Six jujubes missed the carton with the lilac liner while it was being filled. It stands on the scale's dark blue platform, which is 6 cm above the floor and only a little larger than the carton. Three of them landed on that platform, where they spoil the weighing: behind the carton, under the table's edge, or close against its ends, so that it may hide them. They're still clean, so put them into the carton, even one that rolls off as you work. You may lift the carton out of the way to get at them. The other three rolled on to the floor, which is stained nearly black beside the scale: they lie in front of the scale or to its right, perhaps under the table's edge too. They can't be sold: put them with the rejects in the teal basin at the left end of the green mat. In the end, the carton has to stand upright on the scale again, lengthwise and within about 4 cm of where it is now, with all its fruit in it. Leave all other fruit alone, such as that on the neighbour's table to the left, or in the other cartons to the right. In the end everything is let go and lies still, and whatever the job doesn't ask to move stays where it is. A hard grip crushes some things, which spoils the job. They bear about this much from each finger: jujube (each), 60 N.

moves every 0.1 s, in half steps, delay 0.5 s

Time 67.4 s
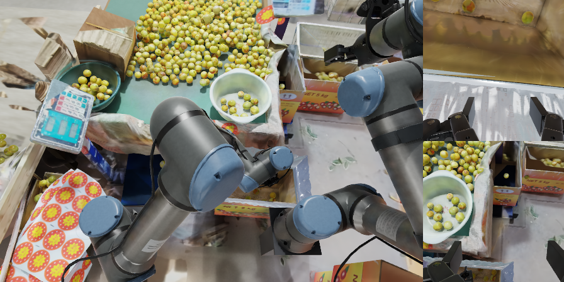C560 R597632388500586551600500500088 L550754370490590542401495487061

L491498502
hold
hold
hold
L470528510496498505500
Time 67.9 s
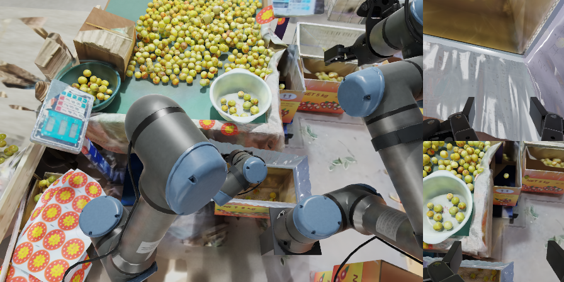C560 R597632388500586551600500500088 L526744373484579559403497477061

L399590532489494518500
L307658543479488531500
L250688524471484537500
L331622504479488523500
L355594482480490519500
L398560479486492513500
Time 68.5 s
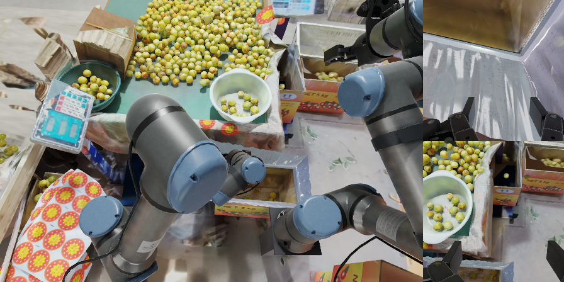C560 R597632388500586551600500500088 L522746374482579558403495476061

L414550480487494511500
L479512494
hold
hold
hold
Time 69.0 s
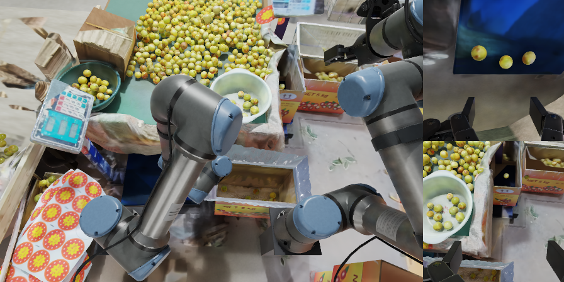C560 R597632388500586551600500500088 L482776378460582542409471470061

hold
L506518508502498494500
L520562531505490481500
L536614558508482465500
L539646569511478455500
L530640563512482458500
L516600538509488469500
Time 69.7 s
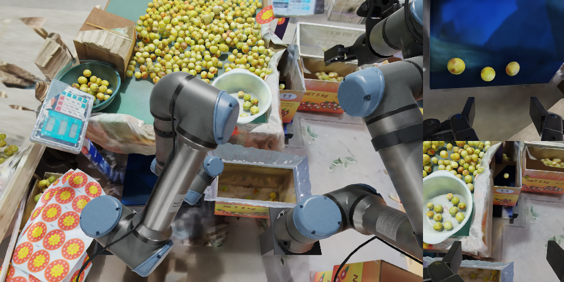C560 R597632388500586551600500500088 L475780376458582538410468469061

L506546516504494487500
L501512502
hold
hold
hold
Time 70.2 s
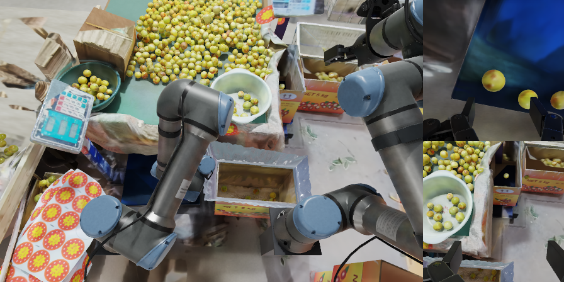C560 R597632388500586551600500500088 L482805388476588540410496457061

hold
L498510506
L495522509
L493524510
L493522510
L495520511
L495524511
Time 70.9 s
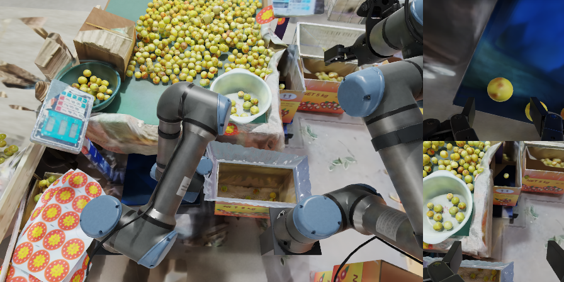C560 R597632388500586551600500500088 L483809390479589541411500455061

L495522509
L495520509
L496516507
L496516507
L496514507
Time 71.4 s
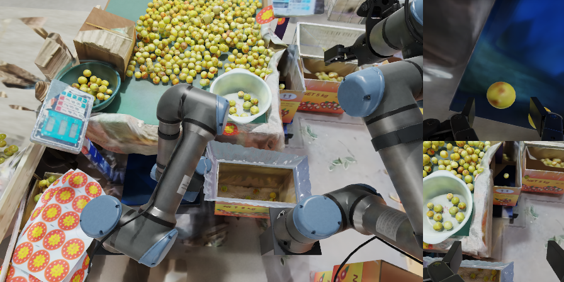C560 R597632388500586551600500500088 L481814392479589541411499455061

L496514507
L497508503
L498504501500500500460
L500500500500500500460
L500500500500500500460
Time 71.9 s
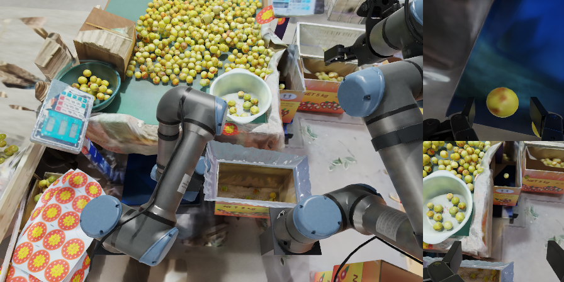C560 R597632388500586551600500500088 L481818394479589541411499455061

L500502500500500500460
L500502500500500500465
L500500500500500500465
L500500500500500500465
hold
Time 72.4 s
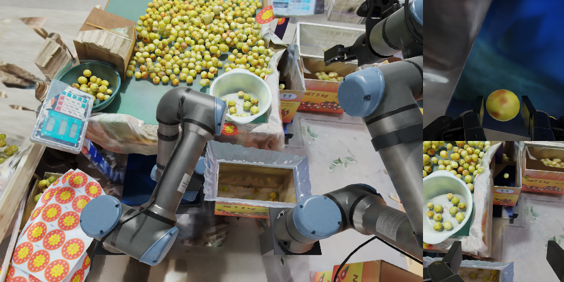C560 R597632388500586551600500500088 L480819395479589541411499455039

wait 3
L501488496
L502478494
L504468493
L503474497
L502484499
L502494501
hold
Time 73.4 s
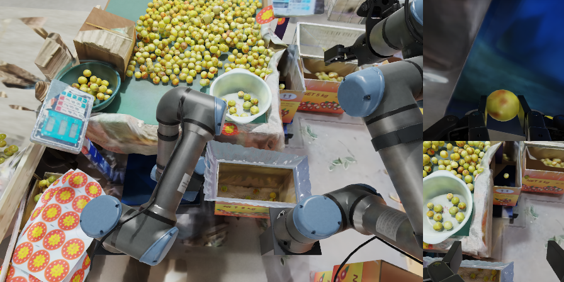C560 R597632388500586551600500500088 L480818394479589541411499455035

hold
L499480487498496499490
L494436455497484497490
L484384408494472498490
L473354374494464498490
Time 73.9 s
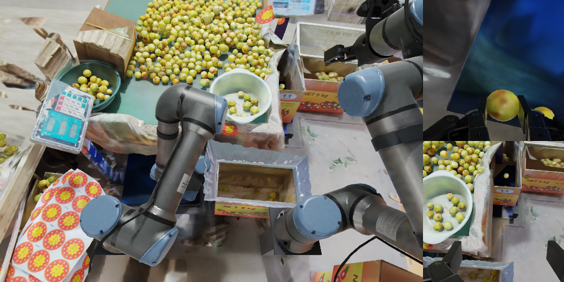C560 R597632388500586551600500500088 L481815393479589541411499455035

L465362367494466500490
L468402401496474499490
L483454451500488500490
L495488488
hold
hold
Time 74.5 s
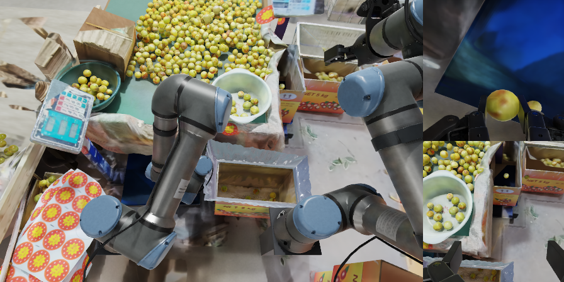C560 R597632388500586551600500500088 L477795376473590533420498440035

hold
L511494499499498498490
L541478495501494490490
L581454486501486475490
L617430469502480465490
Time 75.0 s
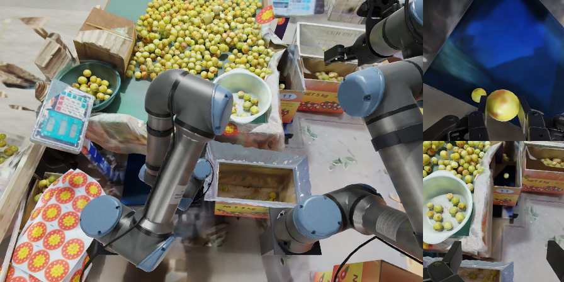C560 R597632388500586551600500500088 L474786367471591531425498434035

L633410448497476460490
L635398428493474459490
L622394414489474459490
L603402407487474465490
L578420416489480474490
L547448443492486483490
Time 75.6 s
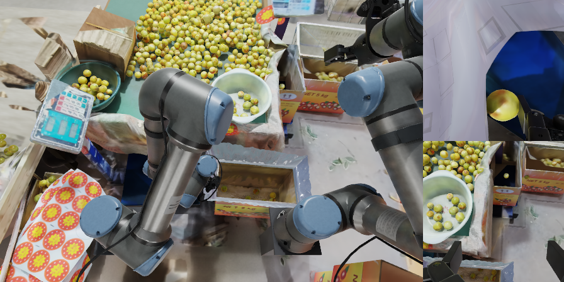C560 R597632388500586551600500500088 L489777363482594528432509427035

L520476474496494493490
L504494493
hold
hold
hold
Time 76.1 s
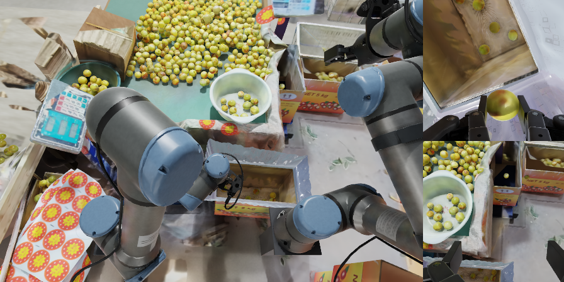C560 R597632388500586551600500500088 L513756344504598519451518415035

L507504504
L523522513495492503490
L545550525490480506490
L565580533487470511490
L579608535485464515490
L585634530484460518490
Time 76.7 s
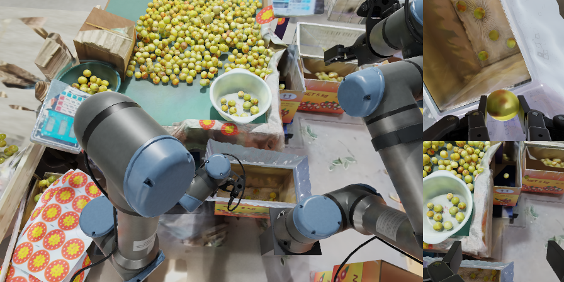C560 R597632388500586551600500500088 L514754342506598517453518414035

L583656524486456521490
L575670513489454524490
L564674502491456524490
L549666489493460525490
L534648483496468522490
